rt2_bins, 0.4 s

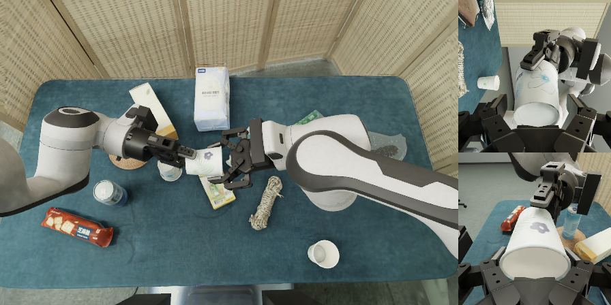R 422 -10 258, -2 88 -47, 100 2 -1, 70. L 427 32 269, -32 -95 0, 1 0 100, 76. Camera 230 -35 876, 33 -2 -94, -3 -100 2

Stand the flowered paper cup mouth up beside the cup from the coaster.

0 123 114 125 120 133 121 45 138 159 128 128 128 128 27
